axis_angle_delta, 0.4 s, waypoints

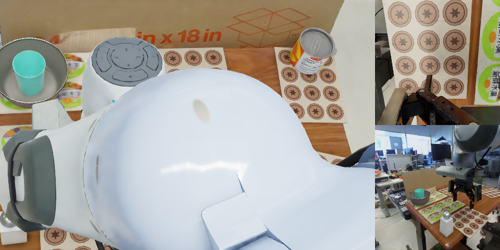R 450 133 36, -4 -1 -100, 100 7 -4, 85. Camera 159 196 861, 43 -20 -88, -8 -98 19

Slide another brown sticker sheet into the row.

position: -3.5 1.5 -0.2; rotation: 0.36 -0.88 -0.30 1.8
